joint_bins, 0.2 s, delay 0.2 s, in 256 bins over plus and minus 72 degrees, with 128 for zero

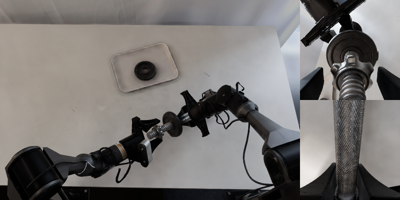R joints 11 100 -57 44 49 47, 281 -84 100, -1 53 -85, -85 -45 -27, 25. L joints -53 94 -16 7 -58 49, 223 8 137, 53 -78 -32, -64 -13 -76, 69. Camera -14 21 930, 41 1 -91, 1 -100 -1

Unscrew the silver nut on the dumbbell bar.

128 128 128 128 128 128 0 129 127 128 129 130 163 179
